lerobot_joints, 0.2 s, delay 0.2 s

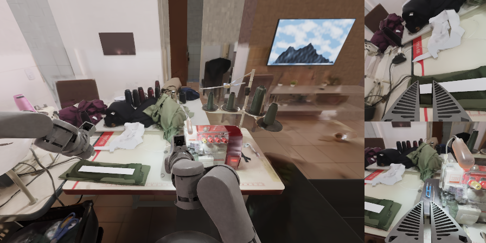R joints -76 8 -38 -136 24 -73 -53, 366 56 191, 82 13 -55, 15 -99 0, 14. L joints -63 82 158 -116 -94 33 42, 424 483 157, 60 31 -73, -8 -89 -44, 29. Base. Camera -117 26 645, 86 0 -51, 0 -100 -1
{"right_j1.pos": -76.2, "right_j2.pos": 7.7, "right_j3.pos": -38.4, "right_j4.pos": -135.5, "right_j5.pos": 24.4, "right_j6.pos": -72.7, "right_j7.pos": -53.4, "right_grip.pos": 12, "left_j1.pos": -62.8, "left_j2.pos": 81.9, "left_j3.pos": 158.2, "left_j4.pos": -116.4, "left_j5.pos": -93.9, "left_j6.pos": 32.5, "left_j7.pos": 42.4, "left_grip.pos": 25, "forward.pos": 0.0, "left.pos": 0.0, "turn_left.pos": 0.0}

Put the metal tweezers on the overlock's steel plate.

{"right_j1.pos": -79.8, "right_j2.pos": 6.8, "right_j3.pos": -40.7, "right_j4.pos": -140.6, "right_j5.pos": 19.5, "right_j6.pos": -74.4, "right_j7.pos": -50.2, "right_grip.pos": 12, "left_j1.pos": -62.8, "left_j2.pos": 81.9, "left_j3.pos": 158.2, "left_j4.pos": -116.4, "left_j5.pos": -93.9, "left_j6.pos": 32.5, "left_j7.pos": 42.4, "left_grip.pos": 25, "forward.pos": 0.0, "left.pos": 0.0, "turn_left.pos": 0.0}
